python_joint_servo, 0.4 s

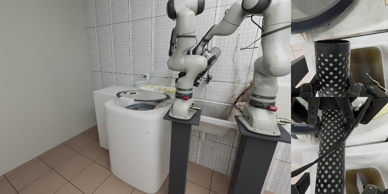R joints 94 5 -38 -143 78 168 -92, 337 207 242, 16 50 -85, 95 -30 0, 80. L joints -5 -18 18 -159 8 140 -67, 361 295 245, -1 -1 -100, 95 -30 0, 50. Camera -951 78 513, 86 40 -31, 42 -91 -1
right.servo_j([1.641, 0.087, -0.662, -2.496, 1.369, 2.937, -1.604])
right.gripper.move(0.080)
left.servo_j([-0.082, -0.314, 0.313, -2.775, 0.145, 2.451, -1.176])
left.gripper.move(0.050)

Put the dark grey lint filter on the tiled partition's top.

right.servo_j([1.639, 0.085, -0.659, -2.497, 1.369, 2.936, -1.604])
right.gripper.move(0.040)
left.gripper.move(0.011)
